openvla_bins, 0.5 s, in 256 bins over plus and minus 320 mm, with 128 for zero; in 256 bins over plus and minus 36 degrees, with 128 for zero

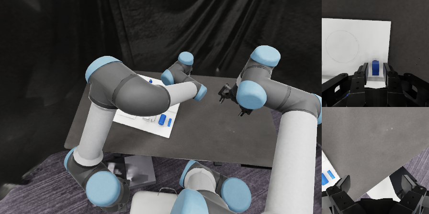R 301 3 778, -4 54 84, 72 60 -35, 85. L 116 -93 1142, -3 52 85, 96 24 -11, 26. Camera 963, 3 -52 -85

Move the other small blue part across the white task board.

128 128 128 128 128 128 255 128 127 127 129 129 128 1
